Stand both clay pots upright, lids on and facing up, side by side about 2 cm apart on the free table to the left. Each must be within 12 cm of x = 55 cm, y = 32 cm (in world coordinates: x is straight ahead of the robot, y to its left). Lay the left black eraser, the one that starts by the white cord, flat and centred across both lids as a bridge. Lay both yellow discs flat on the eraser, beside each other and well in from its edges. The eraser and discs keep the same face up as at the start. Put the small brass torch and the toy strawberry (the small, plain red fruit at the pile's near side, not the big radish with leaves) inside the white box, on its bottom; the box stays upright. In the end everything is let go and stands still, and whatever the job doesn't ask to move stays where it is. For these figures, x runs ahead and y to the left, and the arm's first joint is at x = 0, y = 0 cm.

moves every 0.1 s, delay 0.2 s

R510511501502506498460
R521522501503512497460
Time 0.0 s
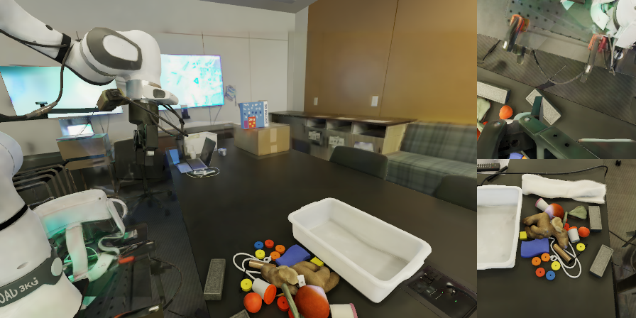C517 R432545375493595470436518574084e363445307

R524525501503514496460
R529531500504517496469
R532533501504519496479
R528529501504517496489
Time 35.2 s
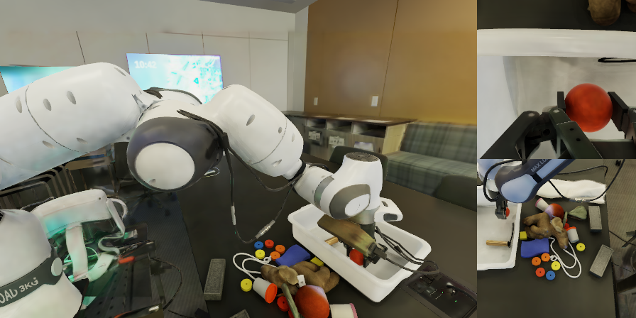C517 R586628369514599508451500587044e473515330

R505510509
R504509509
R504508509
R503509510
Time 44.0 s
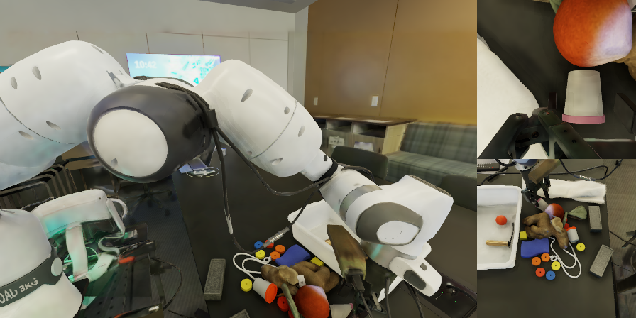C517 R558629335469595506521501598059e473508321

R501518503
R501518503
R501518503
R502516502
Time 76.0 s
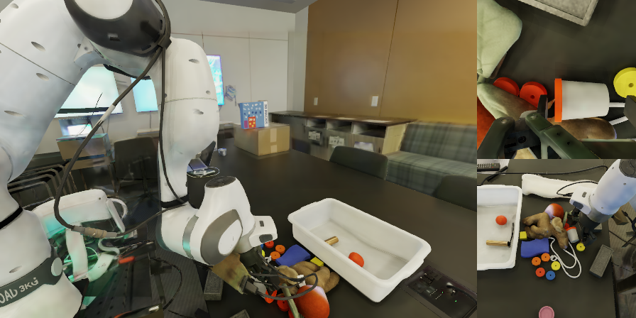C517 R509631354523597505430513570076e454474346

R508516504
R507514504
R506511503
R506509503
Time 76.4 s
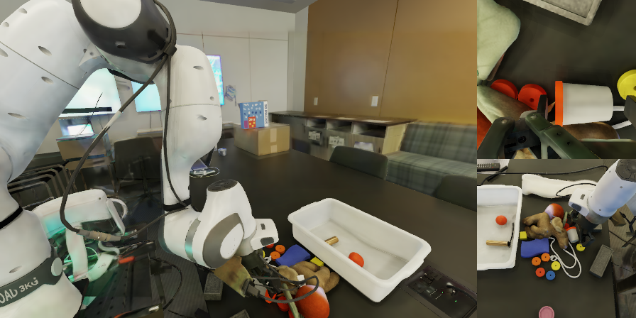C517 R510634354523597505430513570076e455476347

R506508503
R505507502
R503506501
R502503501
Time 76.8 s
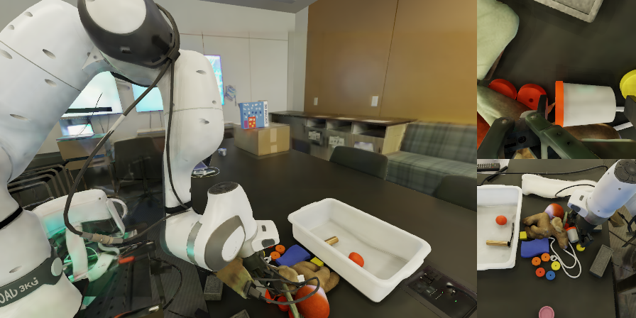C517 R511635355524597506430513570076e456477348

hold
hold
R500498500
R499498500
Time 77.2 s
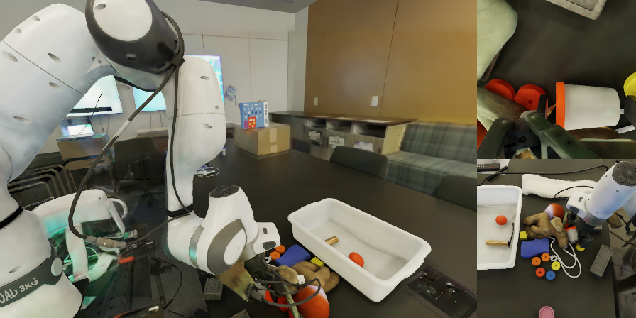C517 R512636355524597506430513570076e457479348

R499498499
R499498499
R499498499
R499498499
R499498500
R499498499
R499498499500500501460
R499498499500500501460
R499498499500500501460
R499499499500500501460
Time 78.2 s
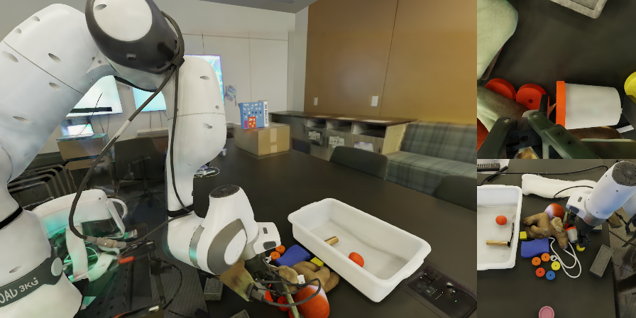C517 R512636355524597506430513570063e457479348

R498499499500500501460
R498500500500500501460
R497499500500499501460
R498499500
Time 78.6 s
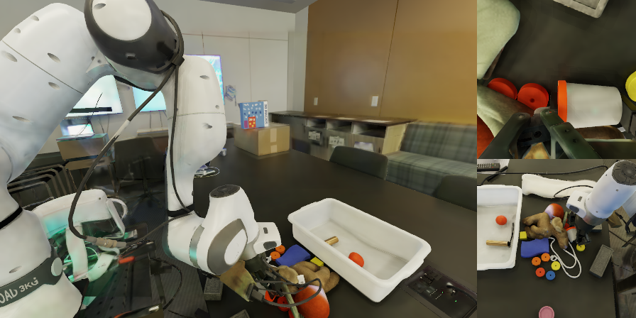C517 R512636355524597506430513570056e457479348

hold
hold
hold
R490488496
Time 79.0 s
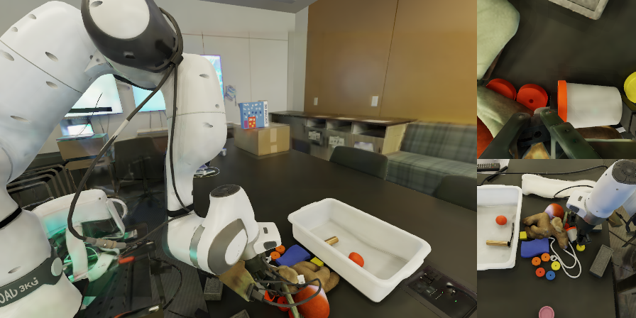C517 R512636355524597507429512569056e457478347

R482476491
R475464498
R472455507
R473463523499498499490
